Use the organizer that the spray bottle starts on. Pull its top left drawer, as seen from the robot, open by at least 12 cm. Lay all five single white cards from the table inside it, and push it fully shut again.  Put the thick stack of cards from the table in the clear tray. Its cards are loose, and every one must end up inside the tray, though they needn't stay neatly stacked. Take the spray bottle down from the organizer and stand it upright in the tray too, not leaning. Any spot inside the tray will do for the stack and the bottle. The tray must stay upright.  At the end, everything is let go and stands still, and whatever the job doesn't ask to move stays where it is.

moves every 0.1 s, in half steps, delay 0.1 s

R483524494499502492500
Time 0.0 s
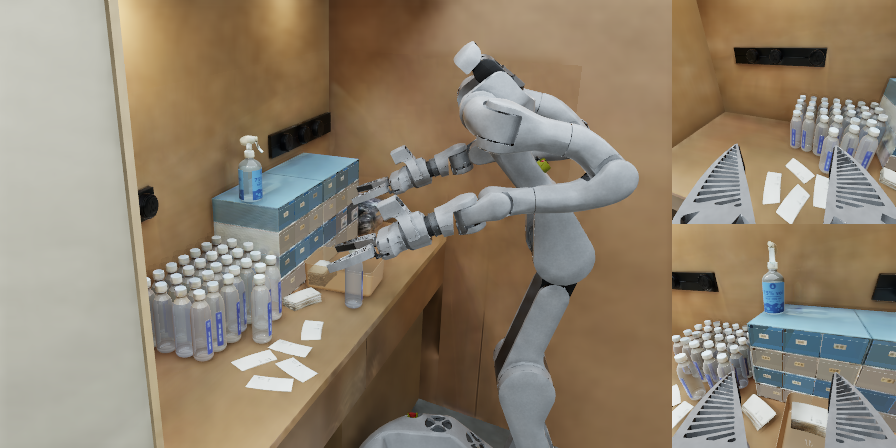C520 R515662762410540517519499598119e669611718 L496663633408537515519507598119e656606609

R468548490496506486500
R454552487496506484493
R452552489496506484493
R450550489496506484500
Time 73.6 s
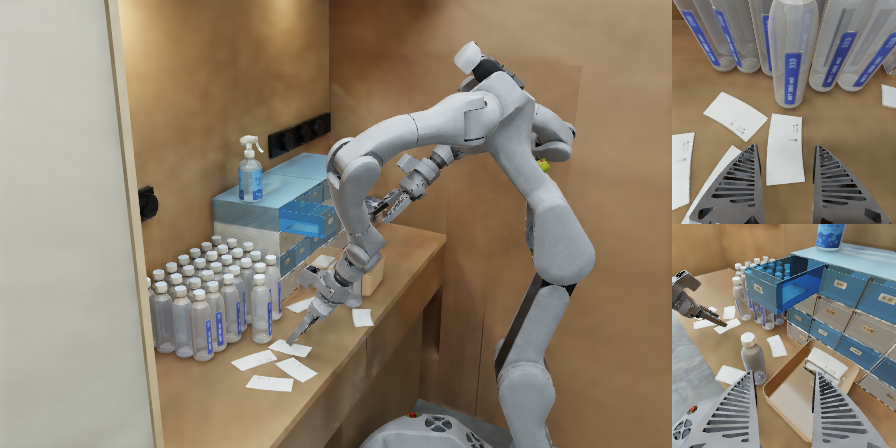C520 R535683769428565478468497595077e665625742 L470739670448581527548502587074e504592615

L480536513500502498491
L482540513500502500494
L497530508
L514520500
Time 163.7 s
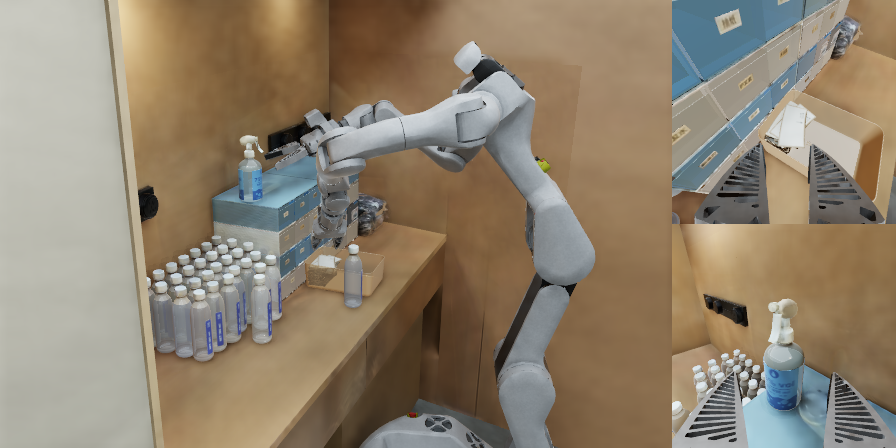C520 R448637772411535472470498595116e594644785 L491707759491573568599502510061e502586637

L481486426e498486432
L484488430496498501500e500490431
L487490427
L493492426496498499500
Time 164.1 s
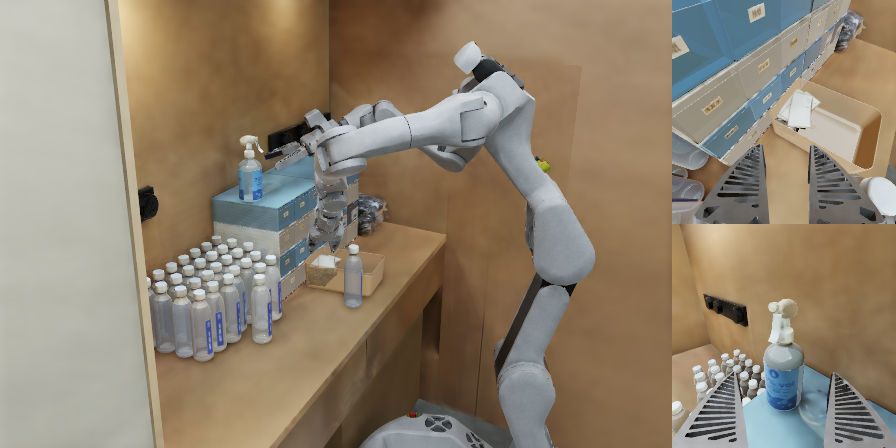C520 R448637772411535472470498595116e594644785 L488705746490574566599503511061e501583625

L488488433
L490490459
L491492465496500501500
L493492467
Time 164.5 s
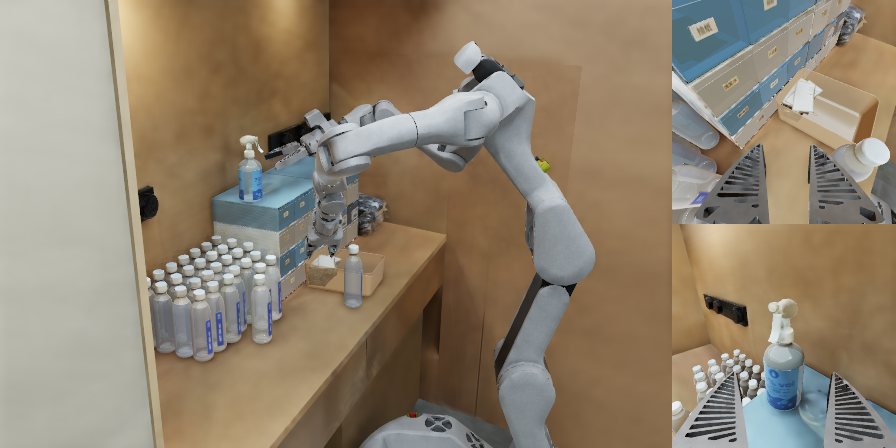C520 R448637772411535472470498595116e594644785 L487704734490576565599503512061e502580616

L493492467e507498467
L494494473e508502469
L500500476
L501500480
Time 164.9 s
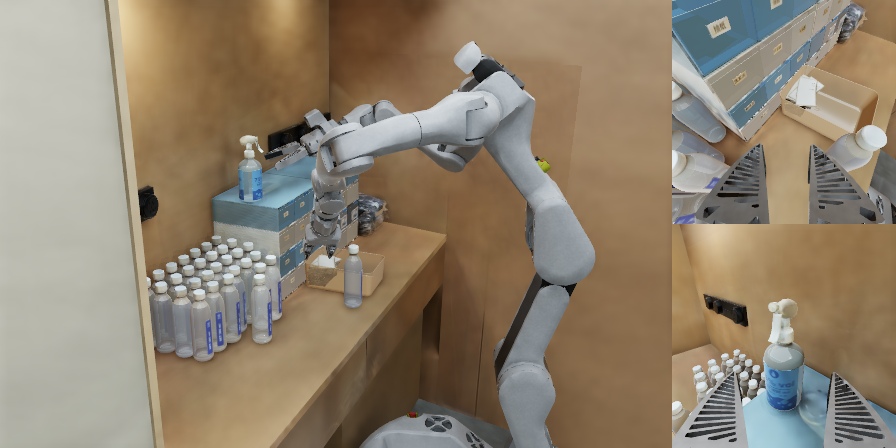C520 R448637772411535472470498595116e594644785 L486702730490576564599503512061e503579611

L500498484
L496496486
L498496488
L499496490498500500500
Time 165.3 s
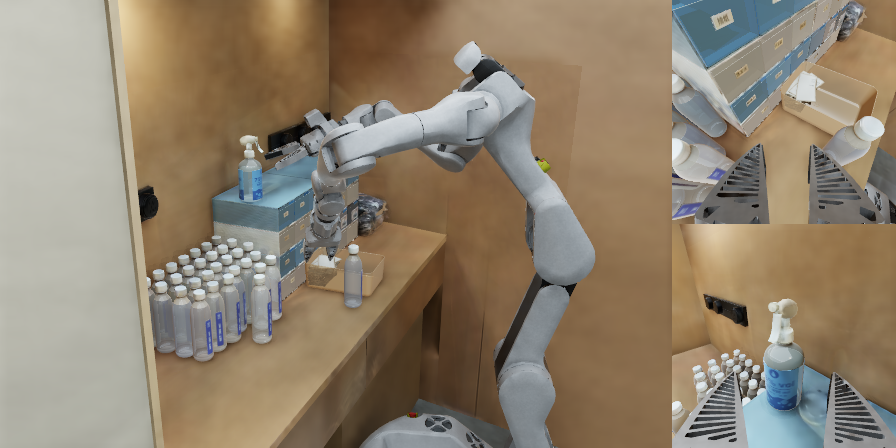C520 R448637772411535472470498595116e594644785 L486703726490576564599503512061e504579609

L499494490
L499496492
L499498494
hold
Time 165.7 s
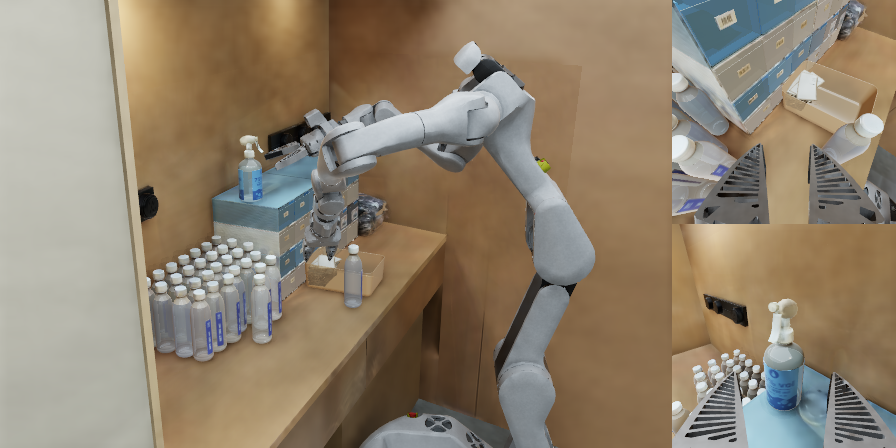C520 R448637772411535472470498595116e593644785 L486702725490577563599503512061e504578608

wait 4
R472510490
R447520481
R456510492
R455506494
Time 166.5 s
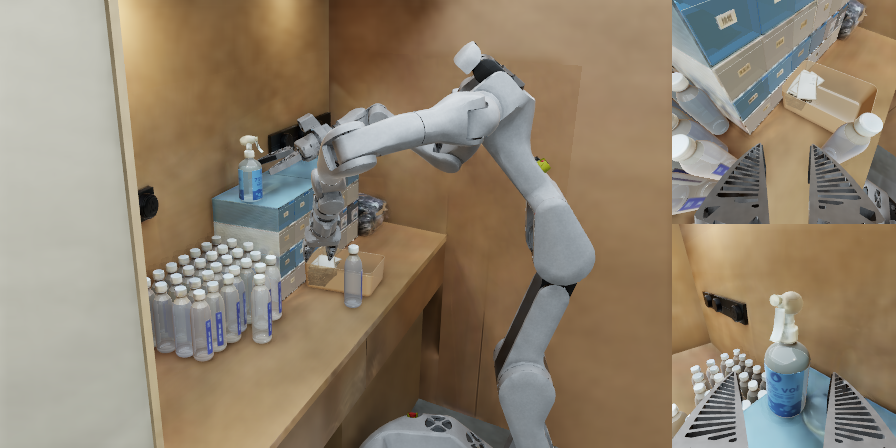C520 R442640769411536472469499595116e590645784 L486702725490577563599503512061e504578608

R448516487
R456510490
R465502497500500502489
R467506495500500500489
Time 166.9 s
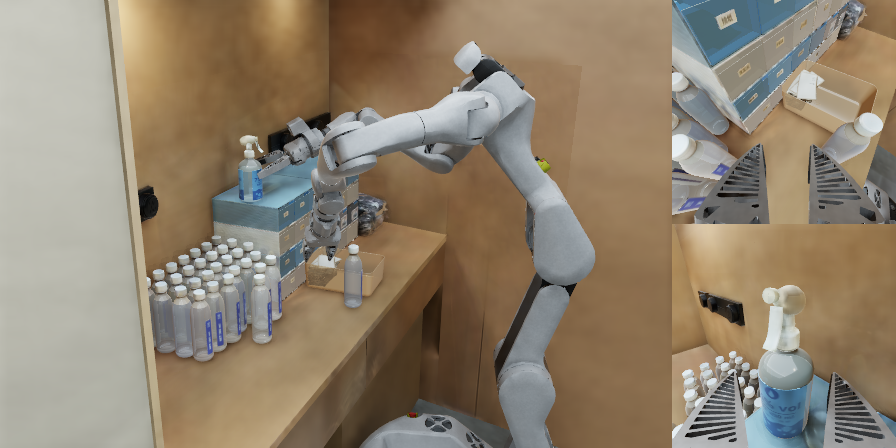C520 R434643766411536472469498595113e584645782 L486702725490577563599503512061e504578608

R479504497498500500460
R492498501498500500460
R498500502500500500460
R500502502500500500460
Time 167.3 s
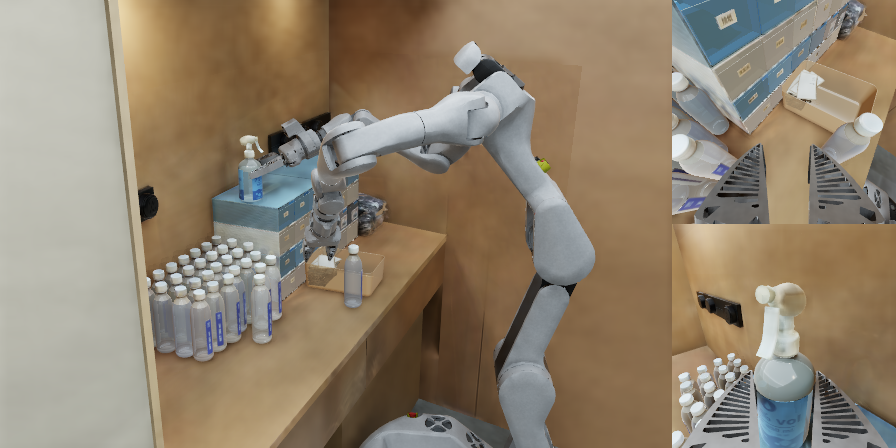C520 R431643765411535471469499595076e581644782 L486702725490577563599503512061e504578608

R500502502500500500460
R500502502500500500460
R500494502
R500486502
R500464502
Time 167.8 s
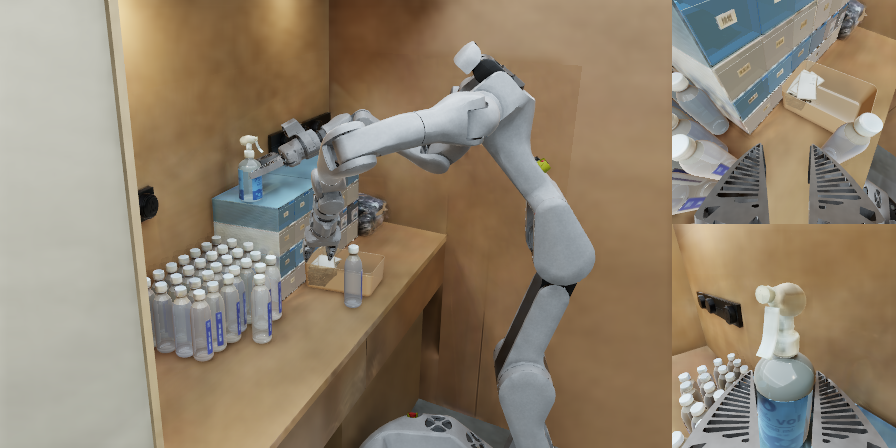C520 R431643765411535471469499595076e581644782 L486702725490577563599503512061e504578608

R500442500
R498452500
R498478502
R500492502
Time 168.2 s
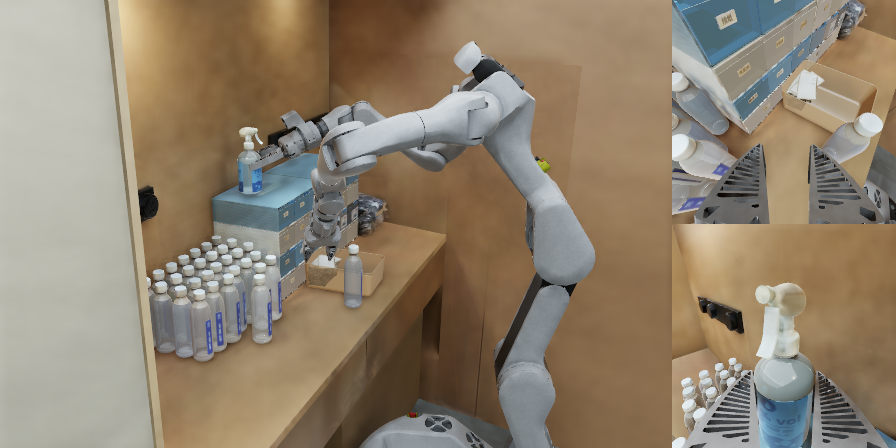C520 R431637765411535471469499595076e578643783 L486702725490577563599503512061e504578608

R500494502
R500494502
R500494502
R500496502
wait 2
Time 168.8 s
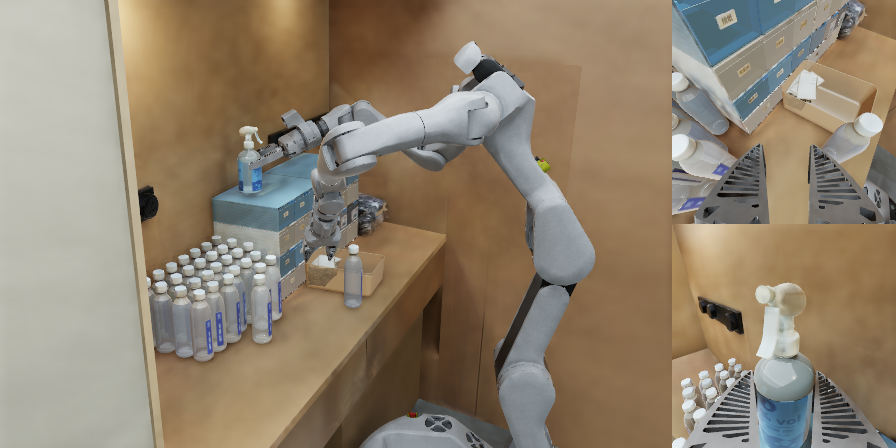C520 R431636766411535471469499595076e578643783 L486702725490577563599503512061e504578608

hold
R527494488
R551488476
R567498464
R571506461
R573506463
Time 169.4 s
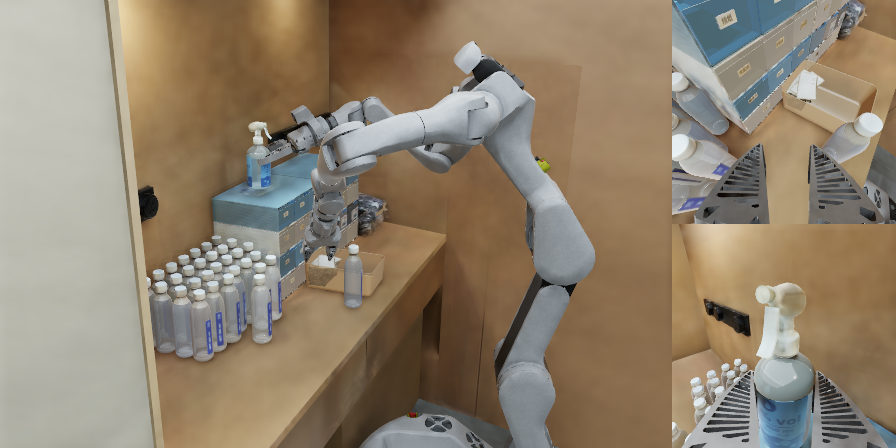C520 R440632762410534472469498595076e584644782 L486702725490577563599503512061e504578608

R551510472
R551516476
R564516481
R575518475e575508491
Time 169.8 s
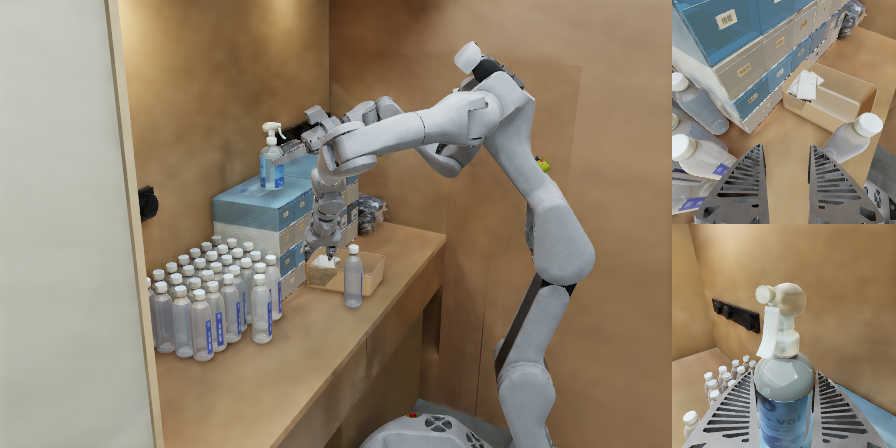C520 R451631758410534472469498595076e592647780 L486702725490577563599503512061e504578608

R554520480e557502500
R551526489
R562530493
R573538487
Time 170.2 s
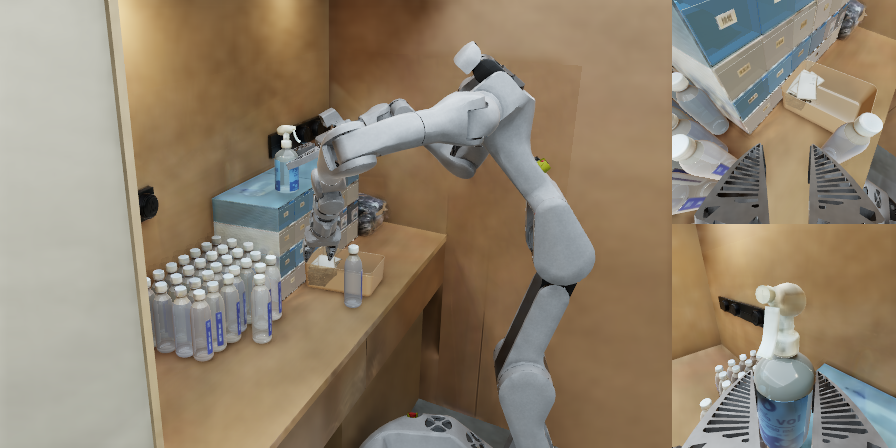C520 R462634755411535472469498595076e604648779 L486702725490577563599503512061e504578608

R551532492
R546536499
R552542509
R562554507
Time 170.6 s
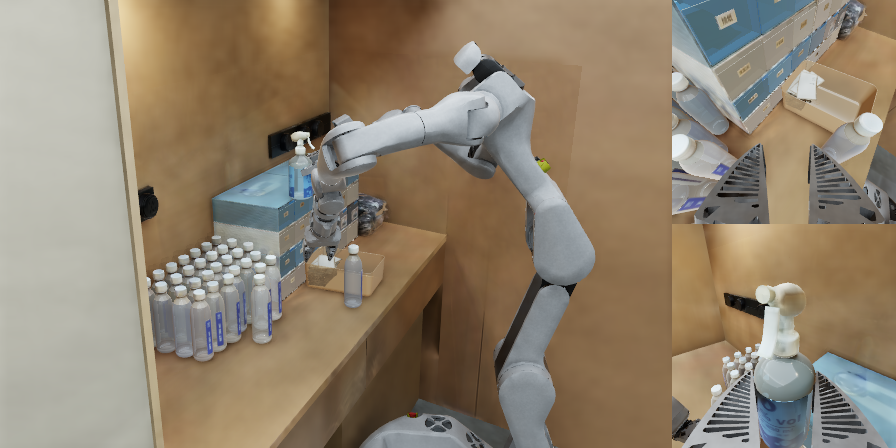C520 R472639755411535471469498595076e619647775 L486702725490577563599503512061e504578608

R545542504
R542546508
R543552518
R550566523
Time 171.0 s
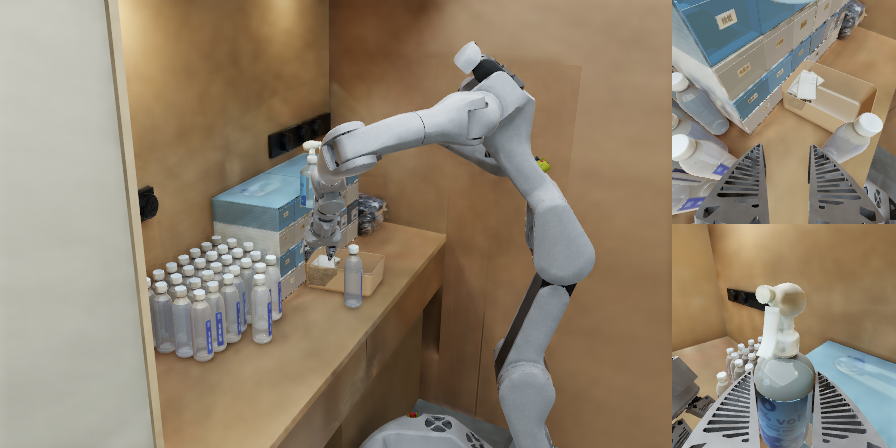C520 R481647756411535471468498595076e633644770 L486702725490577563599503512061e504578608

R537548517
R535548517
R539554521
R546566526
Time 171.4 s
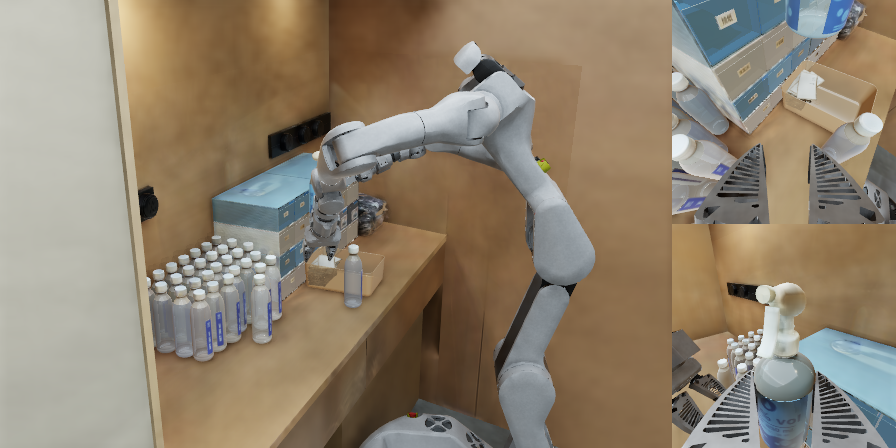C520 R488656760411535471469498595076e643640765 L486702725490577563599503512061e504578608

R534548513
R535548515
R539556517
R546568524
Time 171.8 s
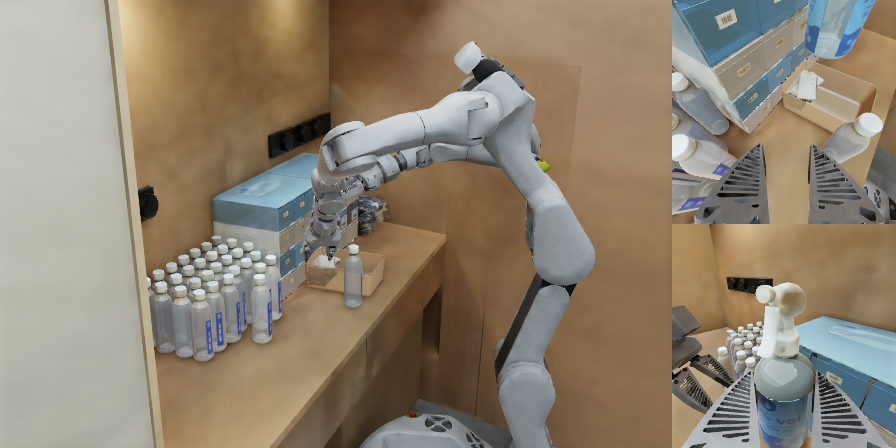C520 R494665764411535471469498595076e649638761 L486702725490577563599503512061e504578608

R534548513
R534546513
R541554516
R548568521
